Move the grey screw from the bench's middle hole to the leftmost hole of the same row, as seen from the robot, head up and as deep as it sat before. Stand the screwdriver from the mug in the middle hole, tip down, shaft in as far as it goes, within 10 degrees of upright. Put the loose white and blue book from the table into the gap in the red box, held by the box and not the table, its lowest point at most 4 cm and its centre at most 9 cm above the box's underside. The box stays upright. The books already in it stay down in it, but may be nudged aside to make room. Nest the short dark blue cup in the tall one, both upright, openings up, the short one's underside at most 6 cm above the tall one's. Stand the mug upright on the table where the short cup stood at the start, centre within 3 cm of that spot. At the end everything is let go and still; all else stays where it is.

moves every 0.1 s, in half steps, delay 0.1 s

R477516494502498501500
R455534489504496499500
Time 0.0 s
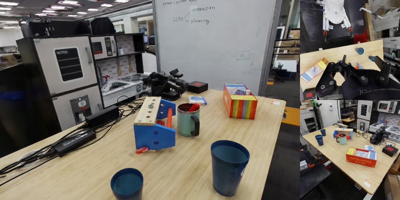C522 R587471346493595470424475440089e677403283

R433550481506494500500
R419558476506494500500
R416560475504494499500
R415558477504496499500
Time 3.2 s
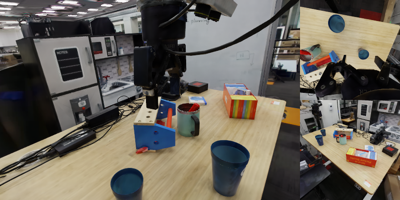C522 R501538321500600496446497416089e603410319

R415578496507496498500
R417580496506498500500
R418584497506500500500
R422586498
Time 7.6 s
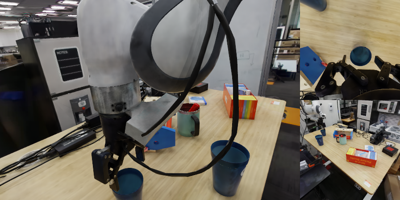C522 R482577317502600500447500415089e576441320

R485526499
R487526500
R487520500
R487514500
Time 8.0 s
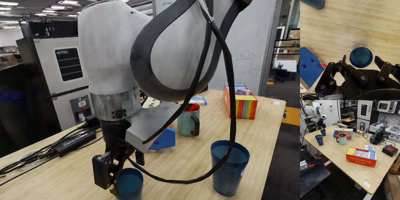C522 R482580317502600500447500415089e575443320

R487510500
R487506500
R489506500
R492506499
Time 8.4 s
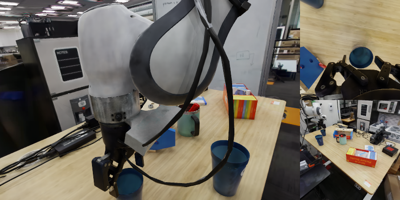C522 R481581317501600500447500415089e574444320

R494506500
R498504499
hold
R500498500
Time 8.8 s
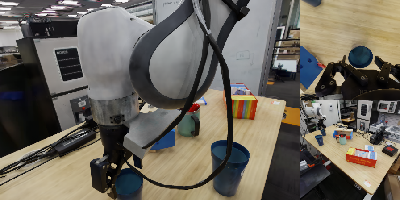C522 R480582317500600500447500415089e574445319

hold
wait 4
R502498501500500500460
R502498501500500500460
R502498501500500500460
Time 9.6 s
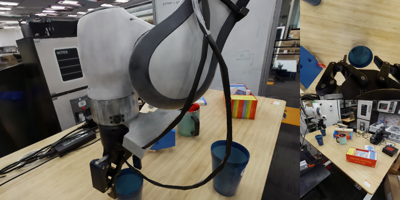C522 R480582317500600500447500415075e574445319

R502498501500500500460
R504500501500500500460
R504500501500500500460
R504500501500500500460
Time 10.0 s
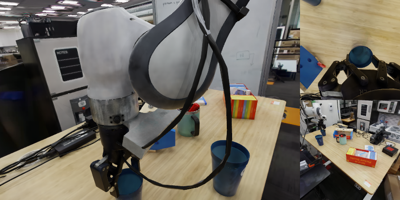C522 R480582317500600500447500415073e574444319

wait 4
R503476499
R503452499
R503424499
R507402498
R514390496
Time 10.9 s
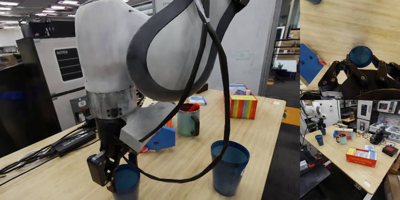C522 R478576318498600501447500415073e576441319

R520388492498500495490
R527390490496500494490
R532394488494500494490
R546400490494500494490
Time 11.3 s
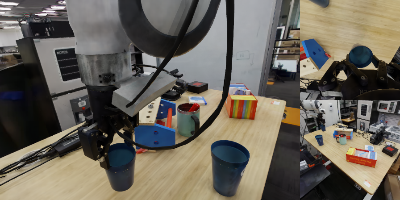C522 R477561319497600503448501415073e580433318

R558404491492500493490
R577418493492500493490
R592428496492500493490
R606448499491498495490
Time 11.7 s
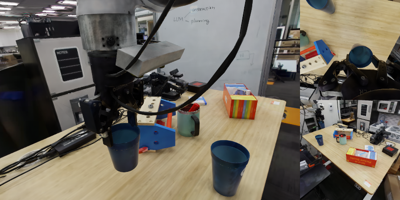C522 R483549320498600504446502416073e587424318

R614460500491496495490
R617474498492496497490
R615480498492496499490
R613484497492496499490
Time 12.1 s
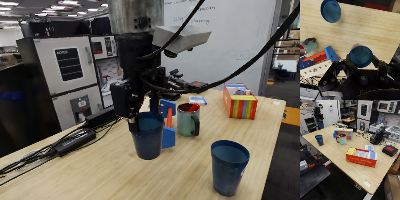C522 R497546322500600503446503416073e596415318

R611486498492498499490
R610484500493498502490
R608484500493498502490
R608484500493496502490
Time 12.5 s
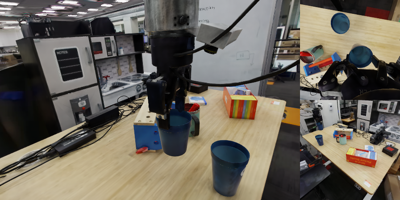C522 R512546324501600502446503416073e604409317

R606484501495496502490
R605482503495496502490
R599484501495496502490
R577484499495498502490
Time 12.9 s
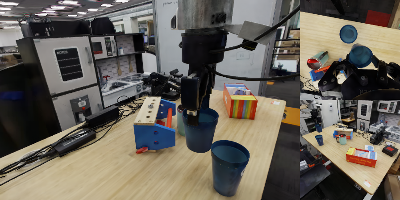C522 R526546326501600502446502416073e612404315

R566484498495498502490
R556486498495498502490
R549486498495496502490
R543488498497496503490
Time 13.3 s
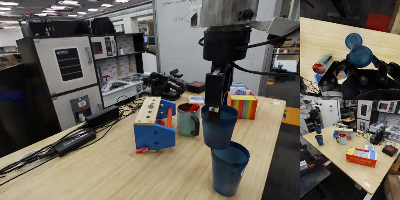C522 R535546327502600501446502416073e618401314

R533488497
R527492495
R523494495
R520498496
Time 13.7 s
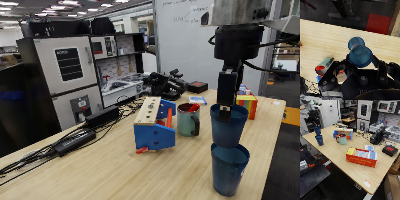C522 R539546327501600502447502415073e621400313

R520498498
R518500498
R515498499
R509494499
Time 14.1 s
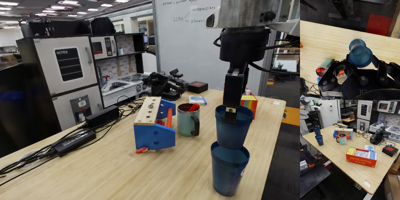C522 R542547327501600502447502415073e622399313

R505492498
R501490498
R501490496
R501490496
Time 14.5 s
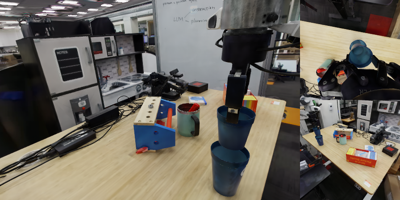C522 R542547327501600502447502415073e622399312

R501492498
R501494498
R501496498
hold
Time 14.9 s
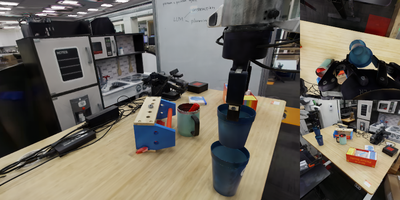C522 R542546327500600500447500415073e623399312

hold
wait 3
R496522501
R494542500
R494568500
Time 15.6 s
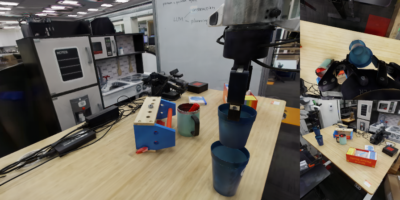C522 R542546327500600500448500415073e622399313

R493590502
R494578504
R494578506
R491572507
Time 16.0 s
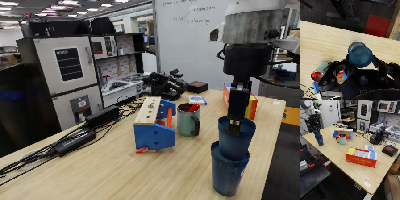C522 R543556326500600499448499414073e616402316

R487566508
R485552505
R482548504
R482544504
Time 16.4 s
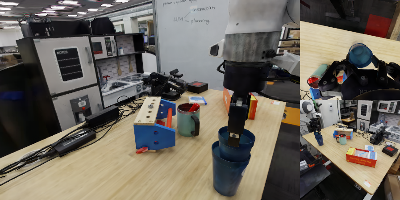C522 R544562327500600499448499415073e611405319

R482542504
R483540505
R485540505
R485538505
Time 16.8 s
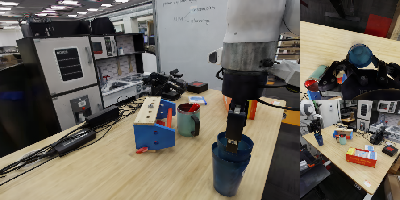C522 R543565326499600499448499415073e607407320

R485538505
R485534505
R485530505
R485524505
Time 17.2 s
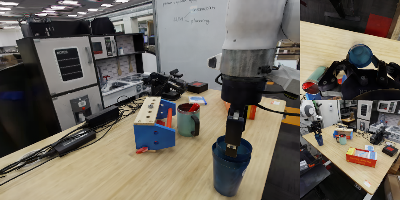C522 R543568326500600499448499415073e605408320

R485520505
R487518506
R488518504
R490516503
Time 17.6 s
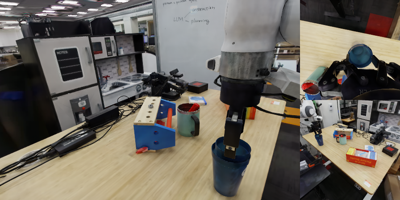C522 R543569327500600499448499415073e604409321

R491512501
R496508501
R497502501
hold
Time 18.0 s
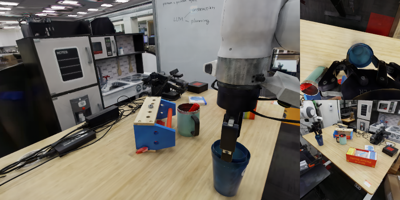C522 R541571327500600500448500415073e602411321

hold
R504498501
R504498501
R504498501
R504498501
R504498501
R504498501
R504498501
R504498501500500500516
R504498501500500500516
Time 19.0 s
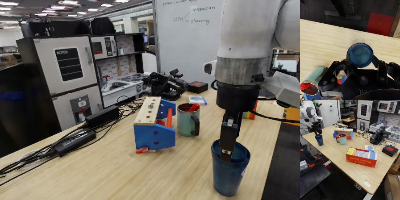C522 R541571327500600500448500415073e602411321

R504498501500500500516
R504498499498500499510
hold
R503498497
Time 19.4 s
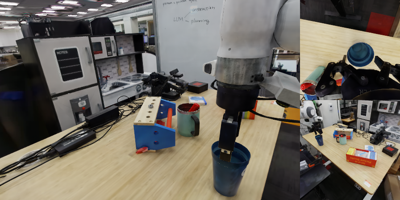C522 R541571328500600500447500415089e602411321

R501498496
R500498494
R499498496
R501498496
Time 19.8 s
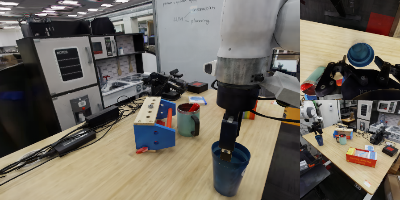C522 R541571327500600500447500415089e602411321

hold
hold
hold
hold
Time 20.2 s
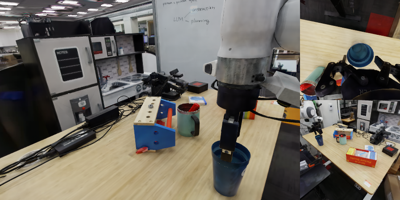C522 R542571327500600500448500415089e602411321

hold
R500474500502498501500
R500450500501496503500
R494430511501494503494
R490418524501492503494
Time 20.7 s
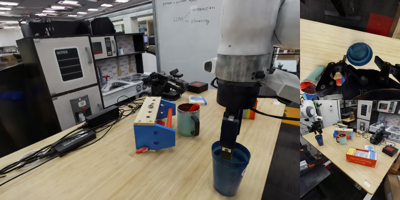C522 R541567327499600499449499414089e605409321

R477432547503492503491
R469452563503492503500
R459474575503490503493
R446490581501490503500
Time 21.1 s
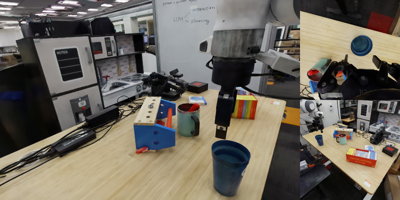C522 R538558335497600501453499412079e611405321

R438498582501490504493
R431506584499490504500
R429512583499490502493
R427516583499490502500
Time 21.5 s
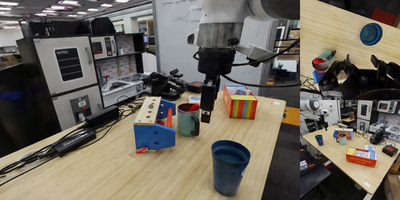C522 R531555347495600502458499409071e610407325

R426516584499490502494
R426518584499490502500
R425516586499490502493
R425516586499490502500
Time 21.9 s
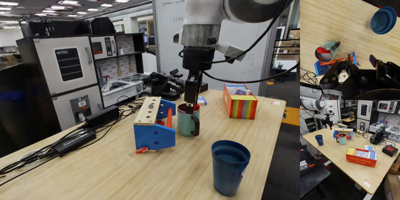C522 R524555359493600502462499407064e607410330

R425516588501490504494
R423518588501490504500
R425518588499490504492
R425518586499490502500
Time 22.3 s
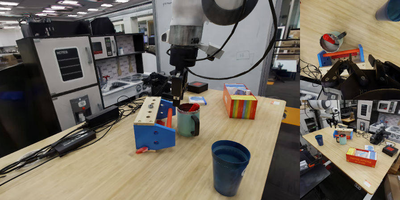C522 R516554371491600503467500406056e604415335

R423518588499490502493
R422518589501490503500
R422520589501490504494
R425520586501490504500
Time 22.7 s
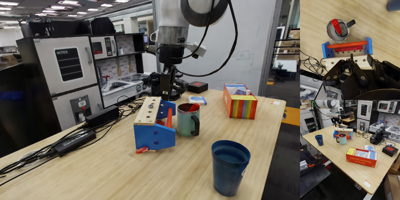C522 R508554383489599503472500404049e601420341

R441522566499494502500
R445526559499494502500
R448526552
R451526549499494502500
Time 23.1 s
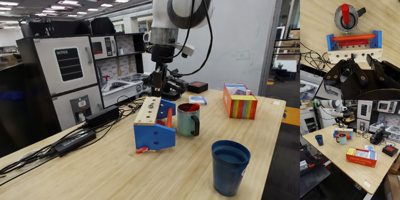C522 R502554392487599503476500403046e598425345

R455526544
R465524534
R469528527
R473532522
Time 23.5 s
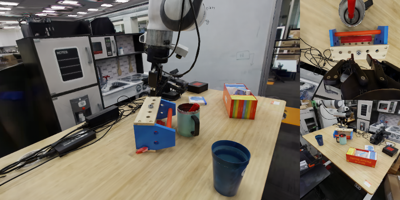C522 R499555396487599503477500403046e597429348

R474534521
R476536519
R478536520
R478536522
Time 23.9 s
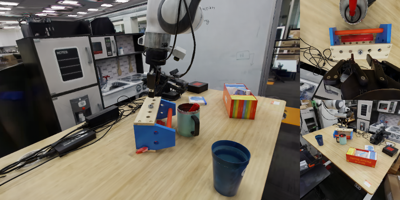C522 R497557398487599503477500403046e595432349

R481530519
R483526517
R485522514
R487518512
